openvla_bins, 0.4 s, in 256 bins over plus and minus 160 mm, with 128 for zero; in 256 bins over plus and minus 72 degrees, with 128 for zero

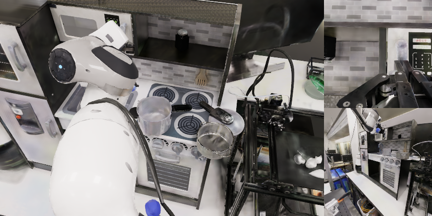R -123 -202 860, 22 -35 91, -97 -16 17, 7. Camera 1294, 0 -69 -73

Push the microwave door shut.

128 128 128 128 128 128 22
